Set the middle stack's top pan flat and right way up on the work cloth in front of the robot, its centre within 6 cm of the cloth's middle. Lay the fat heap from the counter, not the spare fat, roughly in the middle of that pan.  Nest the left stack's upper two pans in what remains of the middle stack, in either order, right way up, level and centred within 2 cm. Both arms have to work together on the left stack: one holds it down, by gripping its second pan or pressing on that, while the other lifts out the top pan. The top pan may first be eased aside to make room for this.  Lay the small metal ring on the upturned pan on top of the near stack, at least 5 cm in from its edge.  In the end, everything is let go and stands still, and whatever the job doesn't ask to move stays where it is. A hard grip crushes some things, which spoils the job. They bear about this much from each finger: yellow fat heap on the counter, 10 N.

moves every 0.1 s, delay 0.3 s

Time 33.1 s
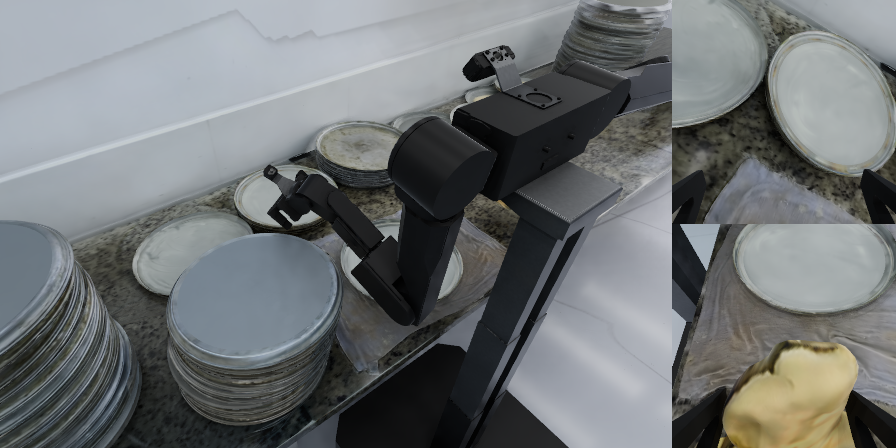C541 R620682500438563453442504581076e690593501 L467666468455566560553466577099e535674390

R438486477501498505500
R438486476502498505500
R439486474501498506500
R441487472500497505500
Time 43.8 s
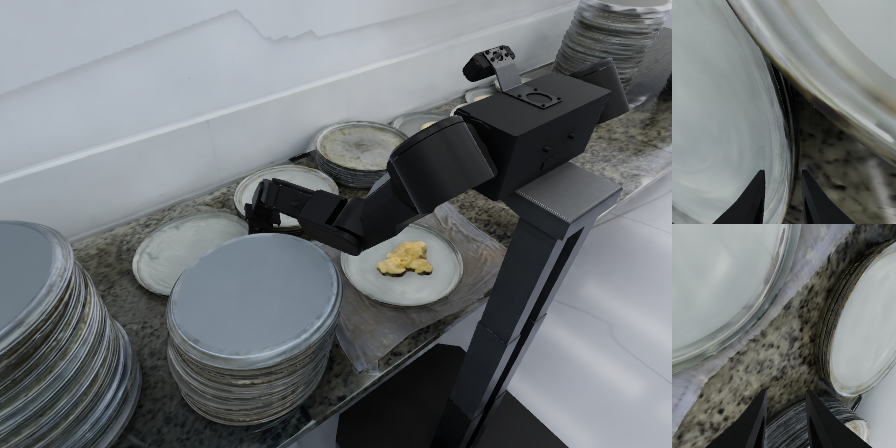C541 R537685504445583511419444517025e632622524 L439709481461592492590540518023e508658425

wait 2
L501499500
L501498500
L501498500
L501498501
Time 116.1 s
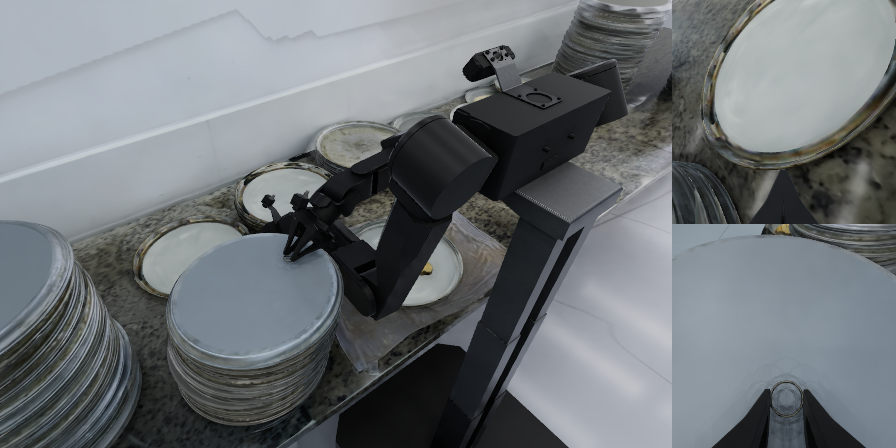C541 R475655408437550441432500573021e559626493 L443700464417556502536551578000e517671395

R502510498
R503511497
R503514496
R504516496
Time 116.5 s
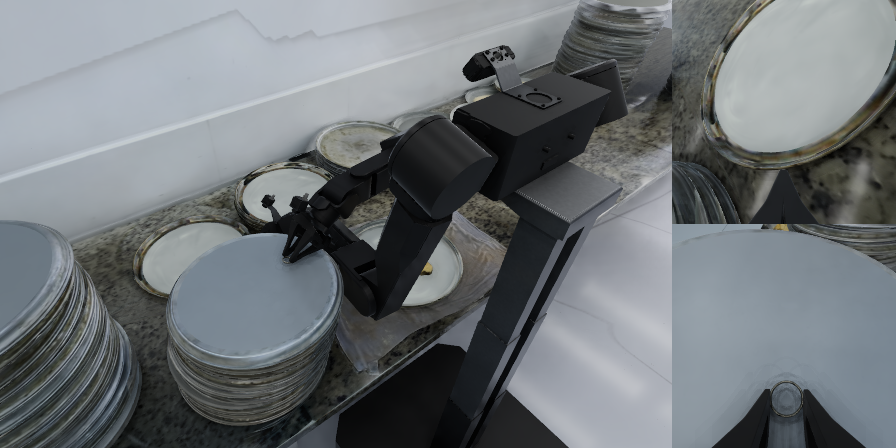C541 R474657409436550441431499573021e559626493 L443700464417556502536551578000e517671395

R500500500500500500490
hold
hold
R501502499
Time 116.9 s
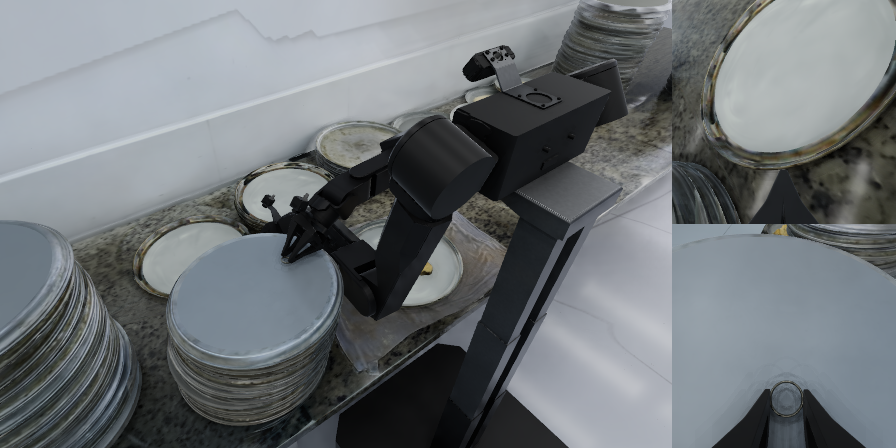C541 R474657409435548440431498573021e559627493 L443700464417556502536551578000e517671395

R501501499499500500517
R501501499499500500517
R501501499499500500512
hold
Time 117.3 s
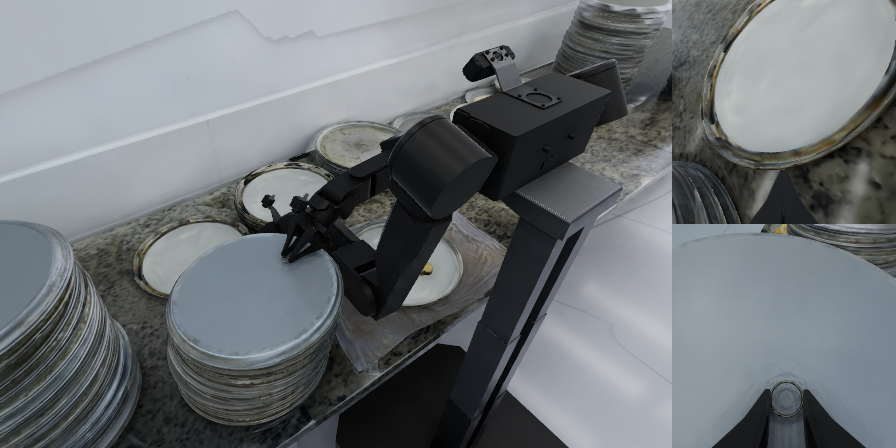C541 R474657409436548441431497573022e559627493 L443700464417556502536551578000e517671395

hold
R501502499
R501493500499500498500
R501483501499500497500
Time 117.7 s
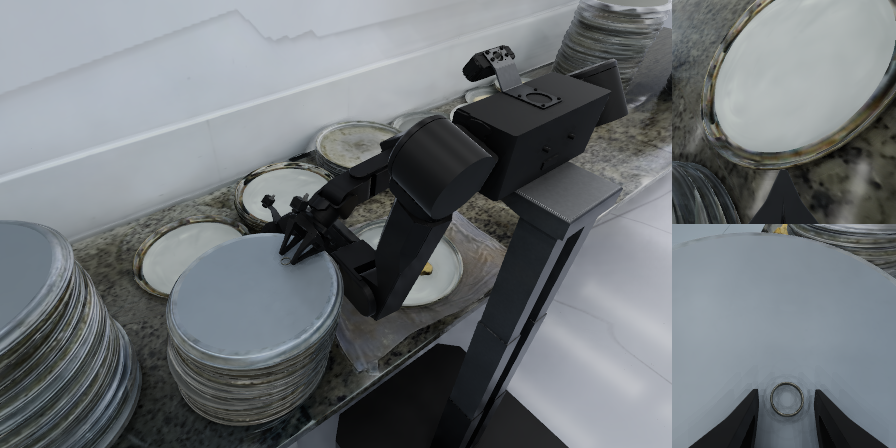C541 R474657409436548441431497572035e559627493 L443700464417556502536551578000e517671395

R508474507
R515469512499499501500
R524467522
R529466526
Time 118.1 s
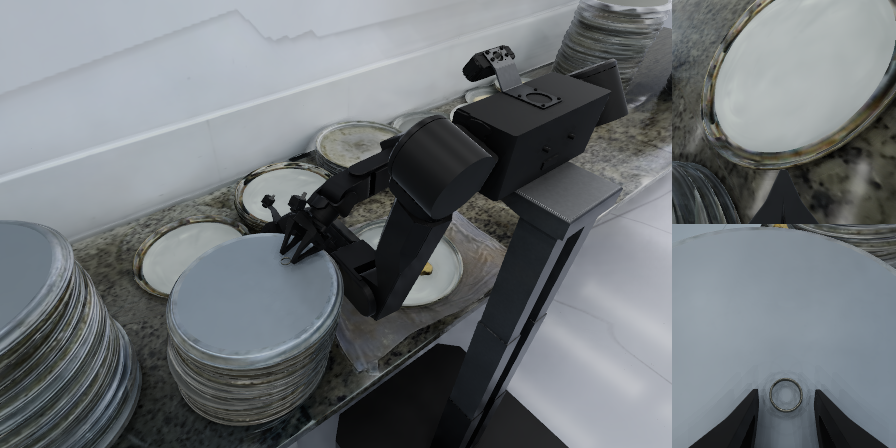C541 R474656410437551441432501573035e560627494 L443700464417556502536551578000e517671395

R527469521500498503500
R522473515500498503500
R513480504500498502500
R506485498500498502500
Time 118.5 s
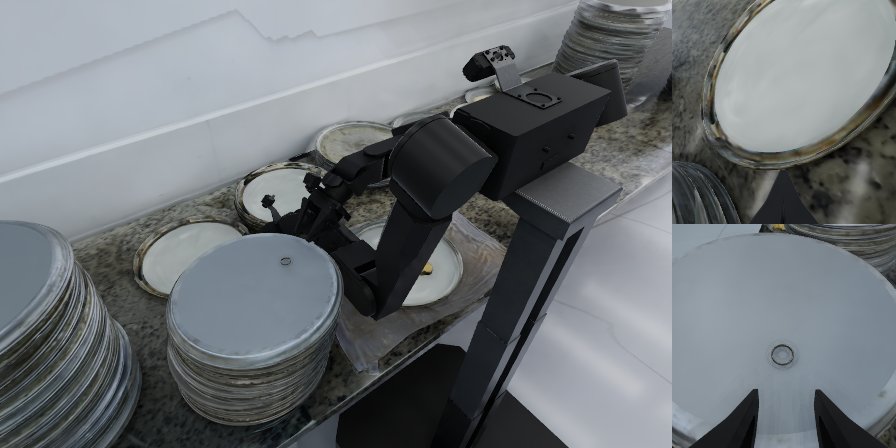C541 R483648419437552441432502574035e567625502 L443700464417556502536551578000e517671395

R501489497
R501490497
R501490497
R501492498
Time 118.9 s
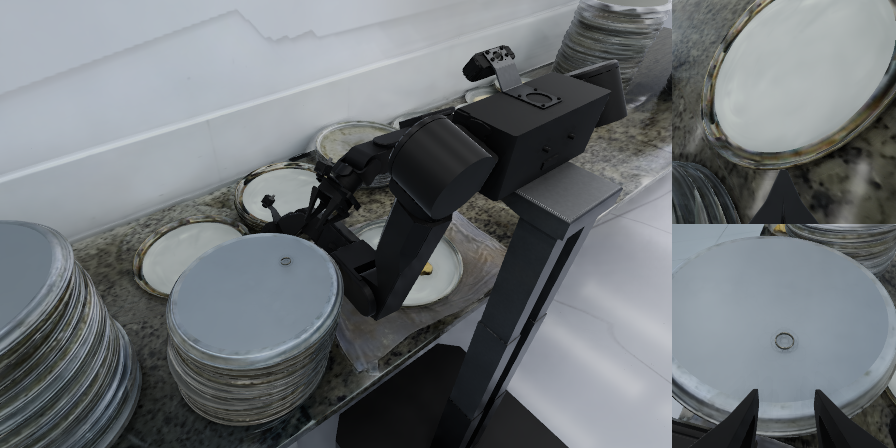C541 R487645422437551441432501573035e571624507 L443700464417556502536551578000e517671395

R501495498
R500498499
hold
hold
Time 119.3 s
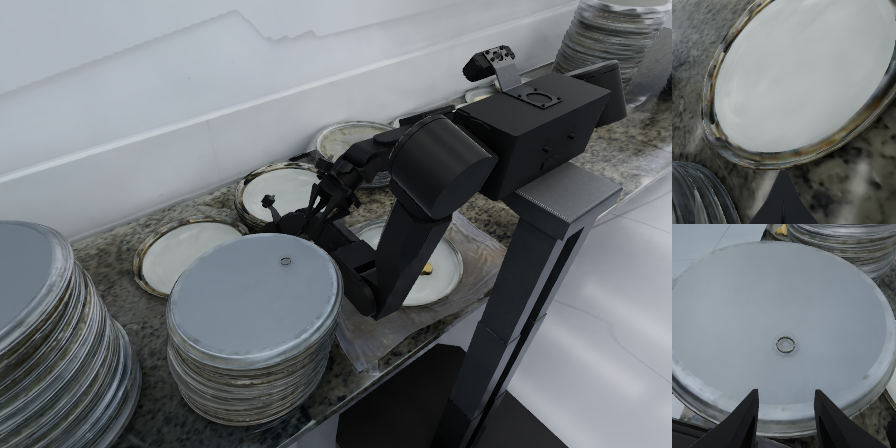C541 R487643422437551441431500573035e571623507 L443700464417556502536551578000e517671395

hold
L504497504e514503506
L513493508e540505519
L518493507e550505524
L518497508505498497500e533502517
L504494500
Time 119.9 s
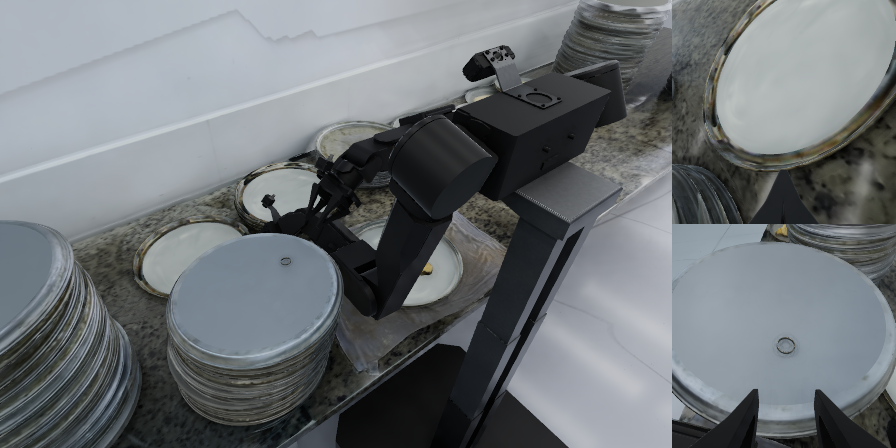C541 R487643422437551441431500573035e571623507 L443699464416555501536554576000e519671396

L494495492
L495495493
L497495496
L498495496
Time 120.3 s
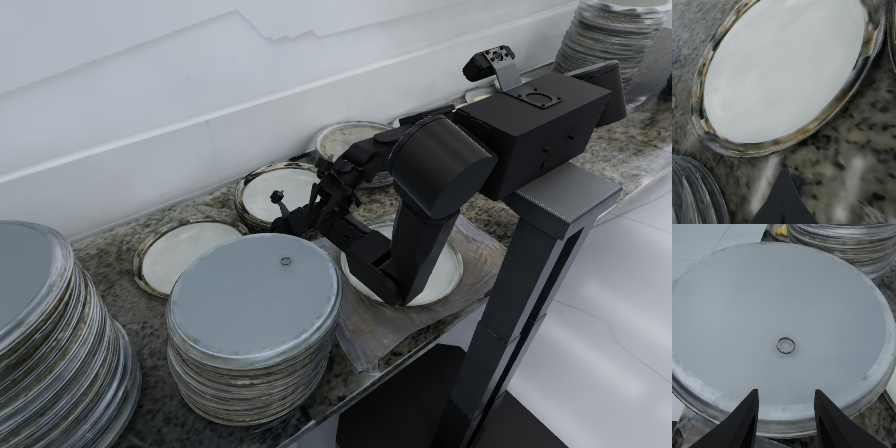C541 R487643422437551441431500573035e571623507 L449700468418558502538550578000e530672402

L499496496
L500498497
hold
hold
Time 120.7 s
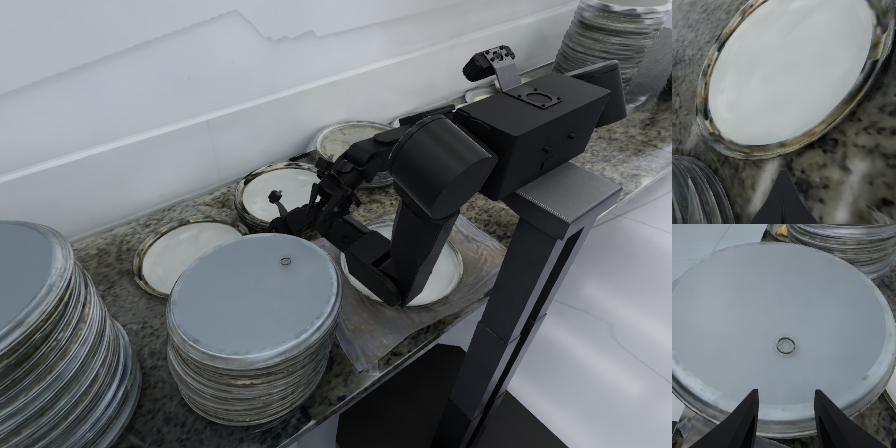C541 R487643422437551441431500573035e571623507 L448699467418557502537550578000e530672402

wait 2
L501500500500500500540
L500500500500500500540
L500500501500500500531
L500500501500500500510
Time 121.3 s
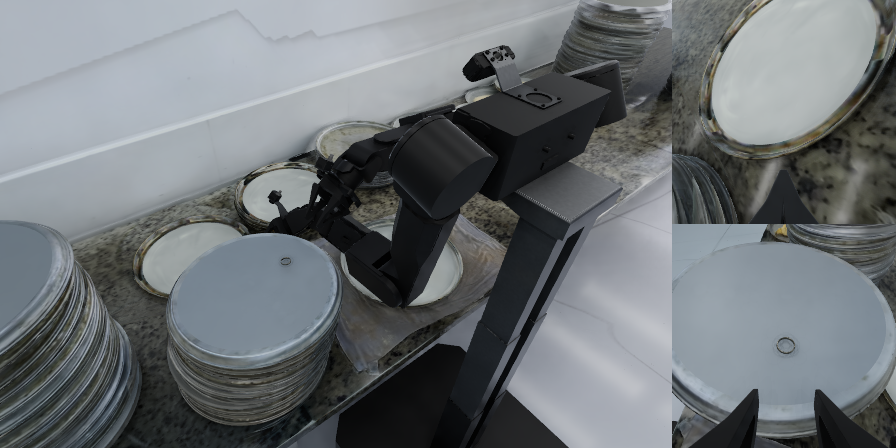C541 R487643422437551441431500573035e571623507 L448698466417556502536551578005e530673401

hold
hold
hold
hold
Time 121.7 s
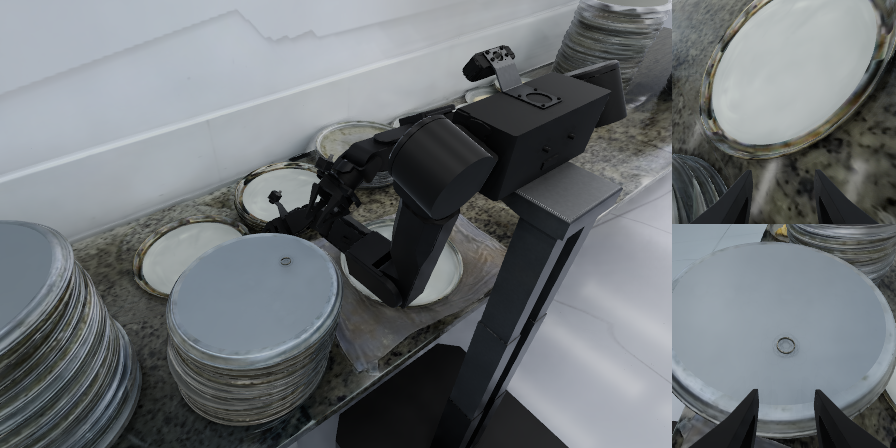C541 R487643422437551441431500573035e571623507 L448698466417556502536551578039e530673401

hold
hold
hold
hold
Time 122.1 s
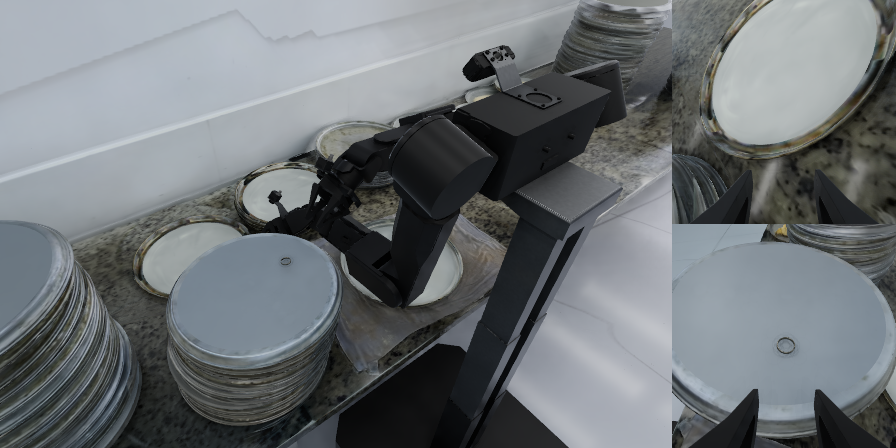C541 R487643422437551441431500573035e571623507 L448698466417556502536551578039e530673401

hold
hold
hold
hold
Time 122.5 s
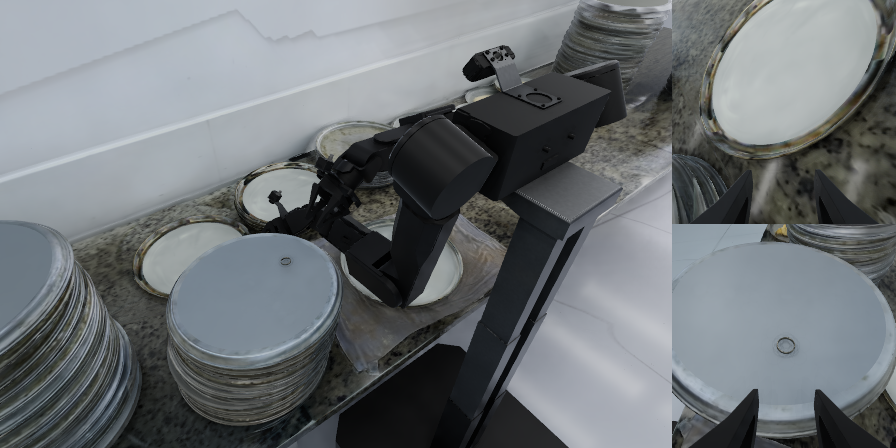C541 R487643422437551441431500573035e571623507 L448698466417556502536551578039e530673401

hold
hold
hold
hold
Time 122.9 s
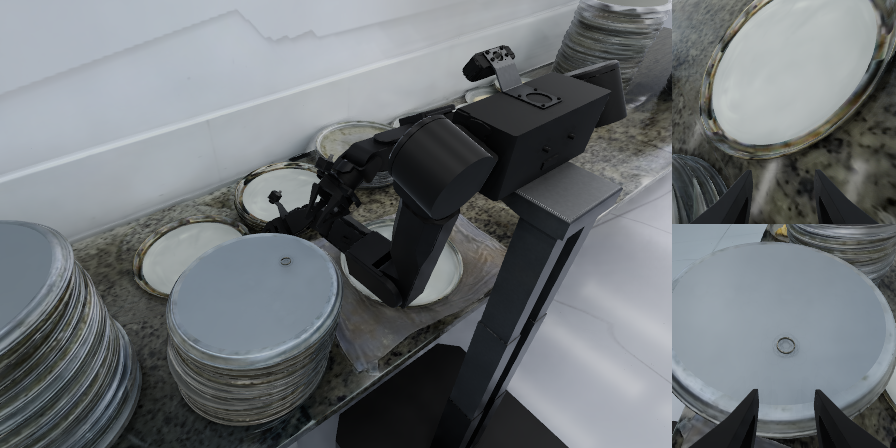C541 R487643422437551441431500573035e571623507 L448698466417556502536551578039e530673401

done
